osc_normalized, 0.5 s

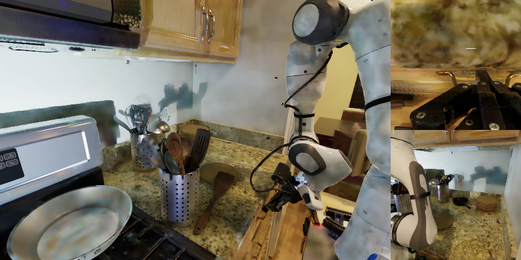R 293 -115 -88, 59 11 -80, 10 -99 -6, 0. Camera 120 567 452, 59 -74 -31, -78 -63 2

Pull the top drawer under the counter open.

[-0.129, -0.002, -0.055, -0.025, 0.128, 0.002, 0.99]
